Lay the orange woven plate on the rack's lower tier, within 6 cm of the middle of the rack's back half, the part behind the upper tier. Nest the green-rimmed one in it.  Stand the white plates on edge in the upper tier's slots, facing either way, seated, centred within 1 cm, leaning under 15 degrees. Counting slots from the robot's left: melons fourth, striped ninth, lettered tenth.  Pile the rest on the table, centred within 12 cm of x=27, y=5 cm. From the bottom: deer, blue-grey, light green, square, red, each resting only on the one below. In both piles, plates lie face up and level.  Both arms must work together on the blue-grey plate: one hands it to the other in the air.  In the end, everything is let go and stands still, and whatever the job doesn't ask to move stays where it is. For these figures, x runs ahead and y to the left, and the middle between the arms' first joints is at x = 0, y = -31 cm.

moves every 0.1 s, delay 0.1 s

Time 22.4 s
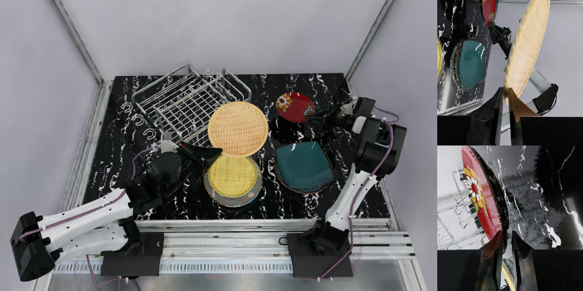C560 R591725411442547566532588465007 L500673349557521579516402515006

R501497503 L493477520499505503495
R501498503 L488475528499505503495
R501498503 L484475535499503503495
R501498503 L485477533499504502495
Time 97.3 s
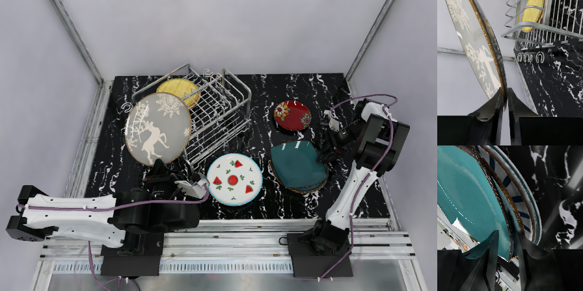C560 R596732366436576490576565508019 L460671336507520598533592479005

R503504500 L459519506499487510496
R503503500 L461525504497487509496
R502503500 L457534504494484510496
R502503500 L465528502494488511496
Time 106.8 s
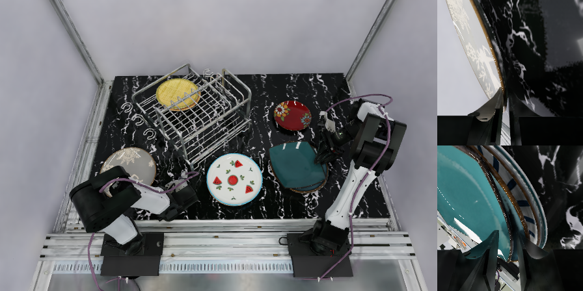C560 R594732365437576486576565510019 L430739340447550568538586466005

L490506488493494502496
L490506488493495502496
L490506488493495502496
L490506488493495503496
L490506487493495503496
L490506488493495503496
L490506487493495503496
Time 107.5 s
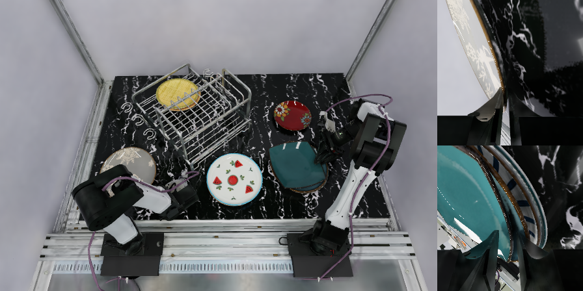C560 R594732365437576486576565510019 L430739340446550568538586467005

L490506487493495503496
L490506487493495503496
L490506487492495503496
L490507487492496503496
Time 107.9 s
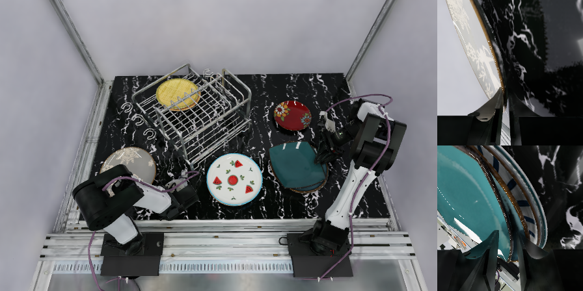C560 R594732365437576486576565510019 L430739340446550568539586467005

L490507487492496503496
L490507487492496503496
L489507487492496503496
L490507487492496503496
L490506487492496503496
L490506487492496503496
L490506487492496503496
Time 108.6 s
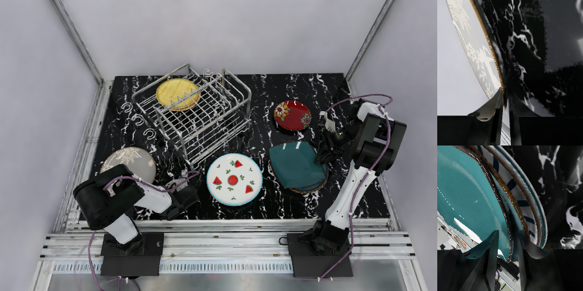C560 R594732365437576486576565510019 L430739340446550568538586467005

L490506487492496503496
L490506487492496503496
L489506487492496503496
L489506487492496503496
L490506487492496503496
R499501500500500500481 L489506487492496503516
R499501500500500500481 L490506487492496503516
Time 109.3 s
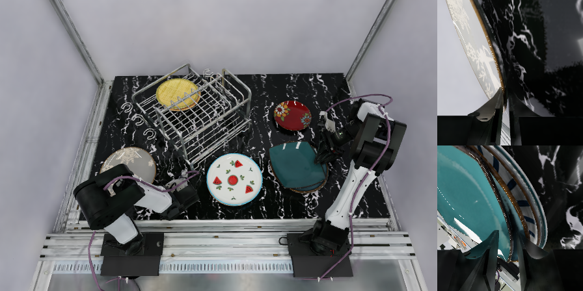C560 R594733365437577487576564510015 L430739340446550568539586467005

R498500500500500500488 L489507487492496503515
R497499500500500501489 L489506487491497503500
R497495498500504505489 L492503483491497504500
R497490495500508510490 L495500478490497505500
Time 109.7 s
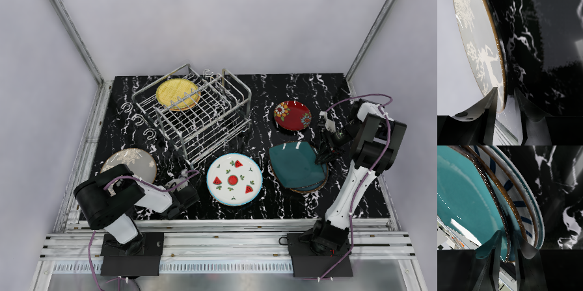C560 R594733365438577487576564511011 L431739340446550568541586470020

R497485492501513516490 L499495473490497505500
R496479489501517521490 L500492468489497506500
R496475488501521524490 L494484466488496508500
R495471488501522525490 L488476465487495509500
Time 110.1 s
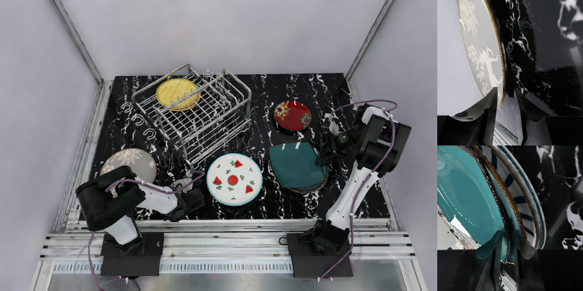C560 R595733363428569495569573504009 L438736338450549571544585472020

R492469488502522524491 L481470469486494510500
R490468490502521522492 L478467472486493509500
R489467493502519520492 L476469475486493510500
R490467499503514515493 L475481476486494512500
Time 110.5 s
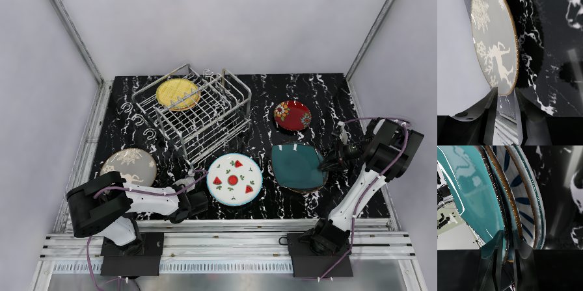C560 R594732358418557506556582493007 L440727336451550571546585472020

R491463500504516513493 L475491477485495513500
R491461499504518512493 L477498478485495512500
R491458498504521513494 L480500480486496510500
R493459501503518511494 L482501480487496509500
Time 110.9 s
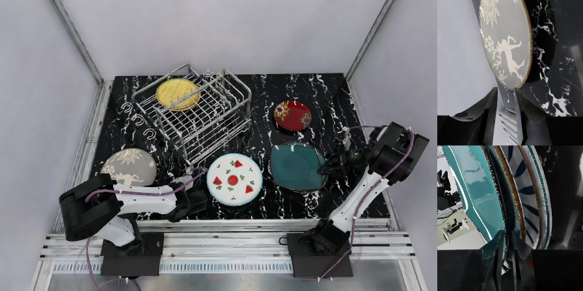C560 R593731355415551515549586489006 L438724335449549570544585472020

R493461503503517510494 L482501481487496509500
R492463504503516509495 L482501481487496509500
R492463504503516509495 L482501481487496509500
R493463504503517509495 L482501481487496509500
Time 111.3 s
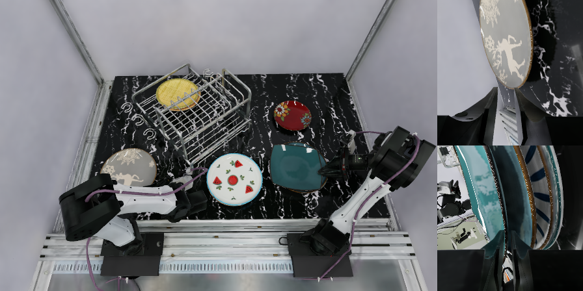C560 R593728352416548524546588485005 L438724335449549570543585472020

R493463505503516510495 L482501481487496509500
R493464507503514510495 L483501481487496508500
R494465509503512510495 L483501481487496508500
R493466510502511510495 L483501482488496508500
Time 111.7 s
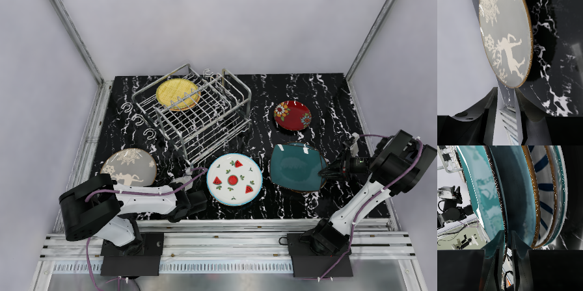C560 R593728351418549528546587484005 L437724335448550569543585471020

R493466510503510511495 L484500484489496508500
R493466510503510510495 L485500485490496508500
R493466510503510510495 L485500485490497508500
R494466510503510510495 L485500485490497508500
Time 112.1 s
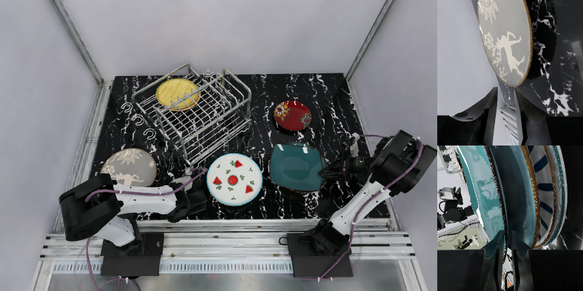C560 R592728351418549529546587483005 L437724334448551569543585470020

R494466510503510510495 L485500485490497508500
R494466510503510510495 L485500485490497508500
R493466510503510510495 L485500485490497508500
R493466510503510510495 L485500485490497508500
R494466510503510510495 L485500485490497508500
R494466510503510510495 L486500486490497508500
R494466510503510510495 L488499489492497507500
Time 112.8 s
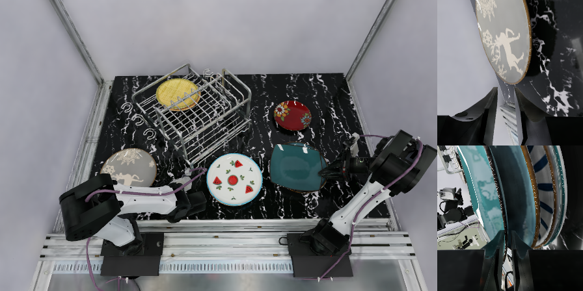C560 R592728351418549529546587483005 L436724333446552566542585468020

R494466510503510510495 L490498492494498506500
R494466510503510510495 L492497494496499505500
R494466510503510510495 L493497496497499504500
R493467510503509510495 L493497496497499504500
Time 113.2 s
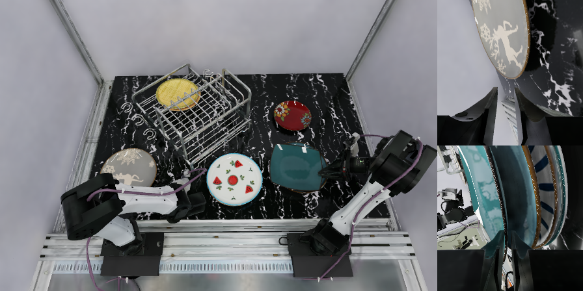C560 R593727351418549529546587483005 L435725332444553564541584466020

R493471508502508511495 L494497496497500504500
R492477506500507512495 L494497496497500504500
R491480505499506512495 L493497496497500504500
R491480505499506512495 L493496497497500504500
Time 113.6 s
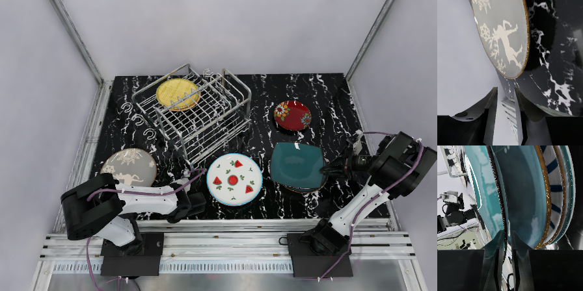C560 R593724352419549533547587485005 L435725331444553564541584466020

R491480505499506512495 L493496497497500504500
R491480505499506512495 L493496497497500504500
R491480505499506512495 L494496497497500504500
R491481505499506512495 L494496497497500504500
R493483504499505510495 L494497497497500504500
R495487504499504508495 L495497497498500504500
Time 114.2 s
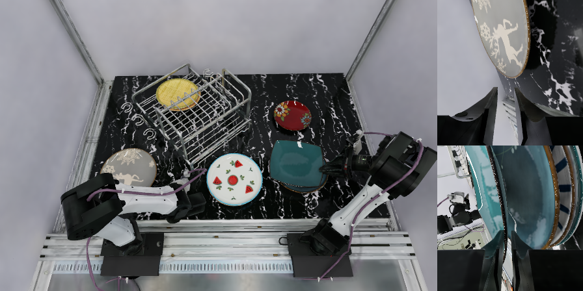C560 R592722353418546534543589484005 L435725331444553563541584465020

R497491503500503506495 L495497497498500503500
R498492503500503505495 L495497498498500503500
R498493503500503504495 L495497498498500503500
R498494503500503504495 L496498498498500503500
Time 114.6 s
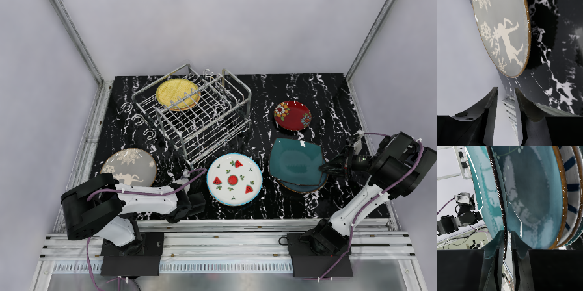C560 R591721353417544535540590483005 L435724331444553563541584465020

R498494503500502504495 L496498498498500503500
R498494503500502504495 L496498498498500503500
R498481504500504504495 L496498498498500503500
R498468505499505505495 L496497498498500503500
R499455516500508505495 L496498498498500503500
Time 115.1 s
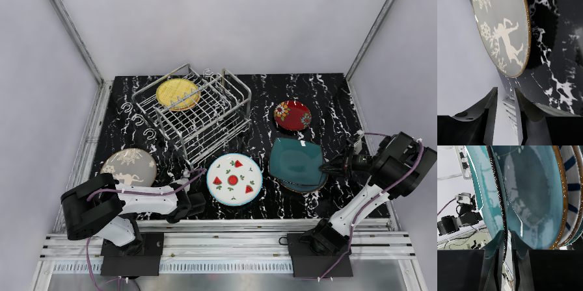C560 R591720353417544535540590482005 L435724331444553563541584465020

R500446527502510504495 L496498498498500503500
R502451541504512504495 L496497498498500503500
R501460548506512504495 L496498498498500503500
R500470551506511504495 L496498498498500503500
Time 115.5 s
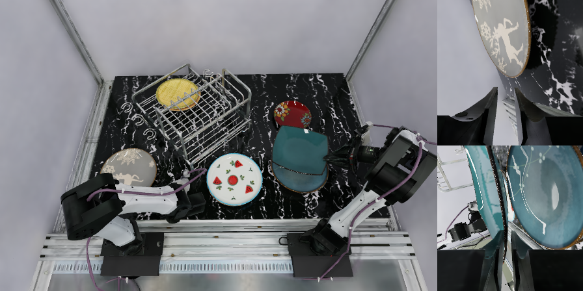C560 R593708358421544542539590479005 L435724331444553563541584465020

R502482556507510503495 L496498498498500503500
R507488561509511501495 L496498498498500503500
R510489566512511500495 L496498498498500503500
R510489556513508500495 L496498498498500503500
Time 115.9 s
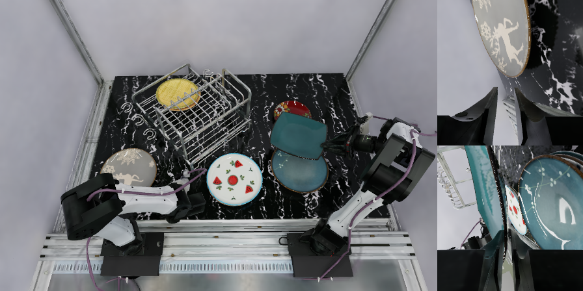C560 R592707371425545549535589472005 L434724331444553563540584465020

R509491557514508500495 L497498498
R508495559514507501495 L497498499
R507499565514508501495 L498499499
R506500556514505500495
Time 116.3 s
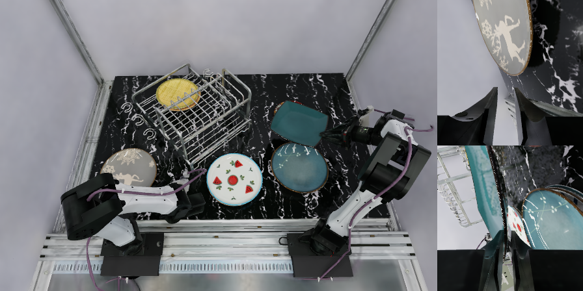C560 R593707381429545555533589470005 L434724331443553563539585464020

R505505555513506500495
R504507551513506498495
R504510551513506497495
R503511547513505496495
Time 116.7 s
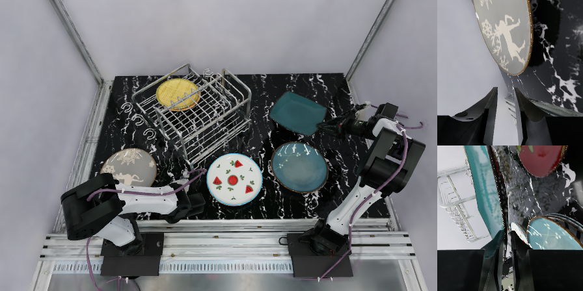C560 R593710392432542560528591468005 L434724331443553562539585464020

R505506539513504494495
R507505535513504493495
R507504532514504492495
R506505531514504492495
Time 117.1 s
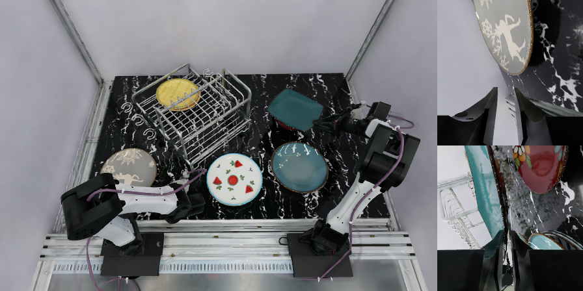C560 R593714398434541563524591466005 L434724331442553562539585464020

R505506529514503492495
R505505528513503492495
R505503529514503491495
R505501528515503491495
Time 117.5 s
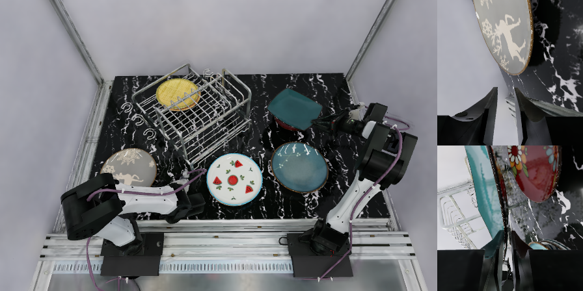C560 R592717400436541565523591465005 L434724331442553562539585464020

R505502528515502491495
R505499526515502491495
R506497525515501491495
R506494523515501490495
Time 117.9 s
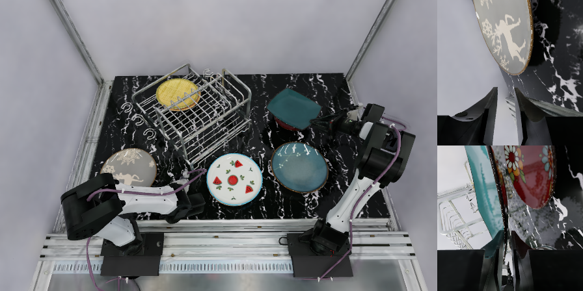C560 R592720402437542566522591464005 L434724331442553562538585464020

R506493522515500490495
R506493521515500490495
R505493521515500491495
R505493521515500491495
R505493521515500491495
R505493521515500491495
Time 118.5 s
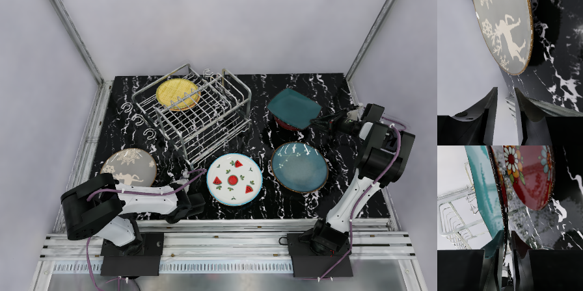C560 R592720403438542566522591464005 L434724331442553562538585464020

R505493521515500490495
R505493520514500491495
R506492519514500491495
R507492519514500491495
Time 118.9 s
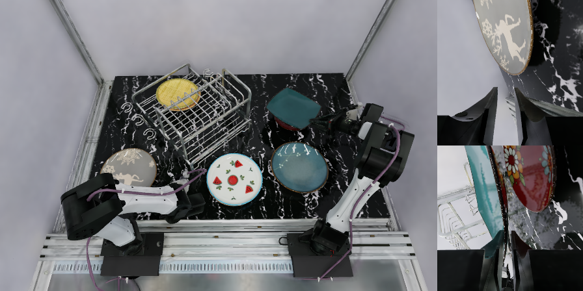C560 R592720403438542566523591465005 L434724331442553562538585464020

R507492518514500491495
R507492518514500491495
R507492518514500492495
R507492518514500492495
R507492518514500492495
R507492518514500492495
R507492518514500492495
R507491518514500492495
R506490517513500492495
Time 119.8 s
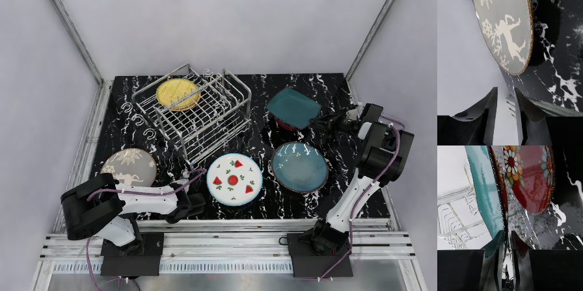C560 R592721404438541567524591466005 L434724331442553562538585464020

R506489515512500493495
R506489513511500494495
R506489513511500494495
R506489513511500494495
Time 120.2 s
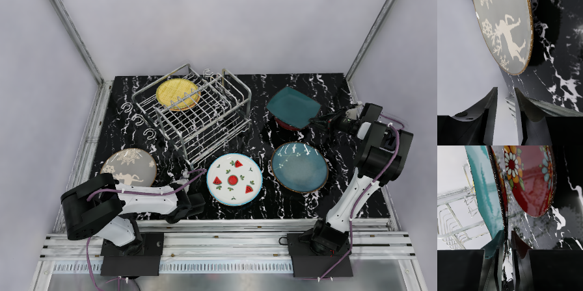C560 R592721405439541568525591467005 L434724331442553562538585464020

R507497514510500494495
R508504515510499493495
R510513517509498493495
R512518518509498492495
R513516520510497491495
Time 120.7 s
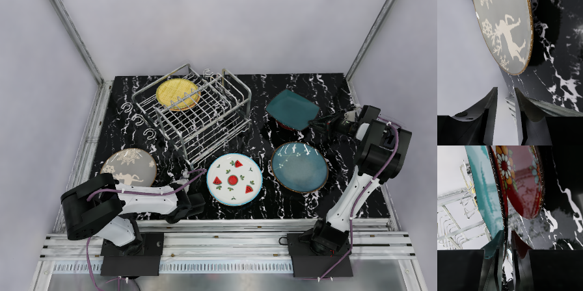C560 R592728405438542566524590464005 L434724331442553562538585464020

R513512519512497490495
R512502518513498490495
R510500515512498491495
R510499514512498492495
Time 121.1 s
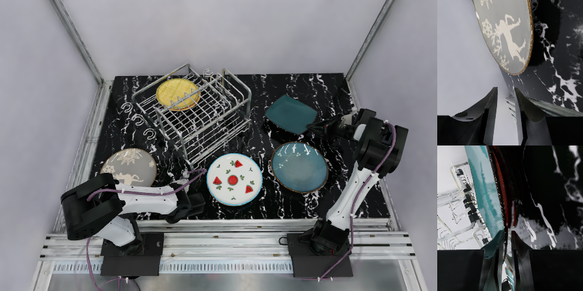C560 R593734406438544564526590464005 L434724331442553562538585464020

R509499514511498492495
R509502513510498493495
R508503512509498493495
R508505511509498493495
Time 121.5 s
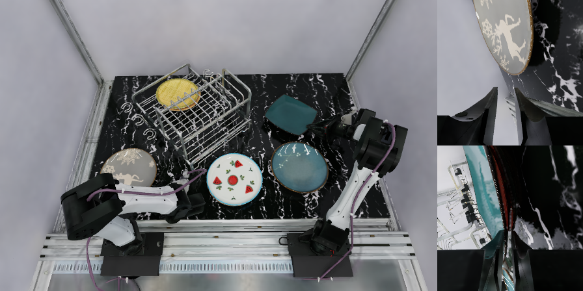C560 R593735407437544565527590466005 L434724331442553562538585464020

R508505510508499493495
R508508509508499493495
R508510508507499493495
R508511508507499492495
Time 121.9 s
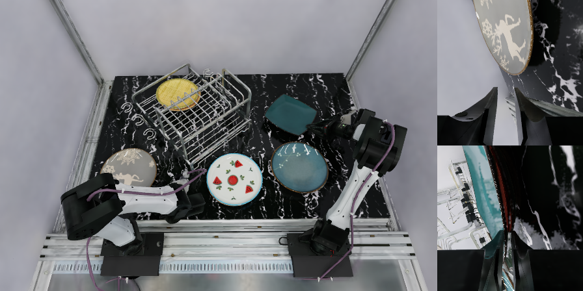C560 R593735407436542564527591467005 L434724331442553562538585464020

R508509508507499492495
R508509507506500492495
R508509507506500492495
R508509507506500492495
R508509507506500492495
R508509507506500492495
R508509507506500492495
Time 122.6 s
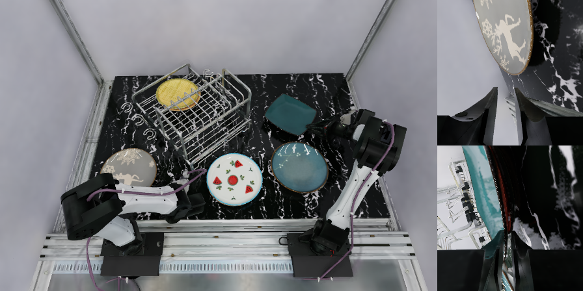C560 R593736407435541564527591469005 L434724331442553562538585464020

R508508506505501492495
R507508505504501493495
R507508504502502493495
R506508503501502494495
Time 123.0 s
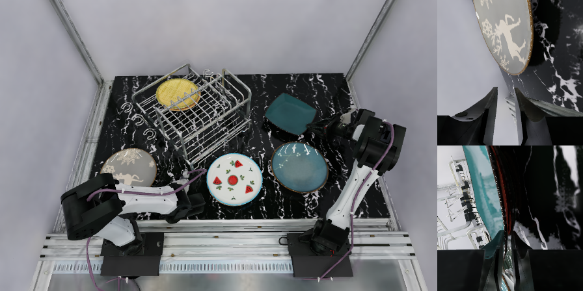C560 R594736408435540565529592473005 L434724331442553562538585464020

R506508503501502494495
R506508503501502494495
R506508503500502494495
R506508503500502495495
R506508503500502495495
R506508502500502495495
R506508502500502495495
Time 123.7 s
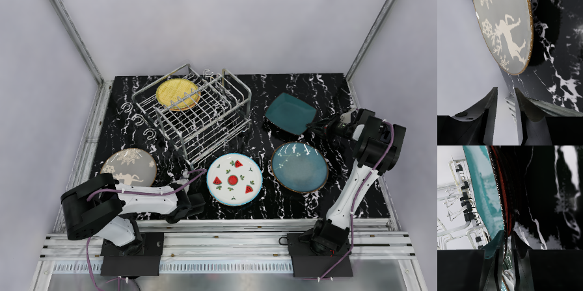C560 R594736409435539565530592474005 L433724330442553562538585464020

R506508502500502495495
R506508502500502495495
R506508502500502495495
R505508502500502495495
R505508502500502495495
R504508502499502495495
R505508501499502495495
R505506502500502496515
